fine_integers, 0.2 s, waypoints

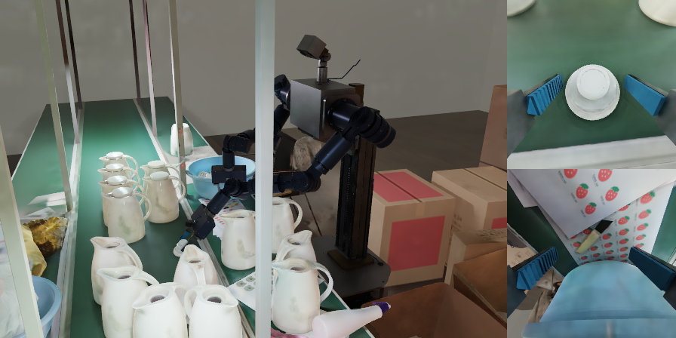R 384 -156 77, -10 -30 -95, 95 -31 0, 92. L 678 174 39, 66 -7 -75, -11 -99 0, 79. Camera 950 1741 926, -32 -88 -34, -94 34 0
38379,-15630,7701,23705,17259,-3814,9165,67829,17389,3874,29002,-1618,10963,7899

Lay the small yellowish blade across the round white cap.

38383,-15633,7701,23703,17284,-3790,9200,67829,17331,5082,29025,-1557,10947,7796
